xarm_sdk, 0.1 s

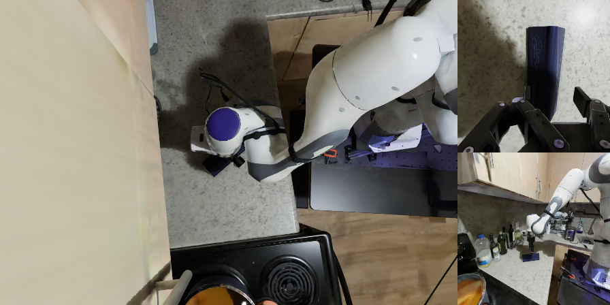R 492 127 90, 0 0 -100, -71 71 0, 59. Camera 474 272 1036, 1 -15 -99, -100 -5 0
arm.set_servo_cartesian([492.4, 127.0, 89.6, 179.7, 0.1, -135.0])
arm.set_gripper_position(575)

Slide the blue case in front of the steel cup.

arm.set_servo_cartesian([495.2, 123.9, 70.9, 179.7, 0.0, -136.0])
arm.set_gripper_position(579)
